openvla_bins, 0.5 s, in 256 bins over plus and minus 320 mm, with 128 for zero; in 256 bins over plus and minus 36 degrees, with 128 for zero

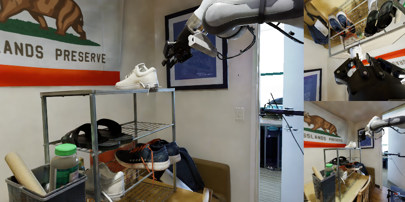R 66 -155 830, -55 62 56, -80 -17 -58, 33. Camera 621, -2 -100 -6

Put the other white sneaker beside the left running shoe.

107 122 145 123 131 131 96
